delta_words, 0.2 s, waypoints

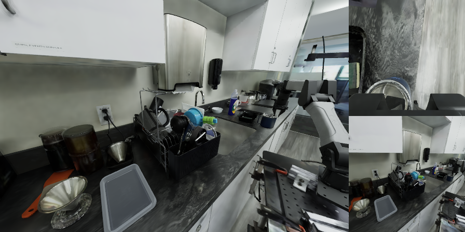R 789 298 792, 32 88 35, 72 2 -69, 19. Camera 410, 0 35 94, 100 1 0

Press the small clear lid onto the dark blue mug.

R left 7 up 40 away 9 tipaway 4 ccw 8 tipright 3 open 1
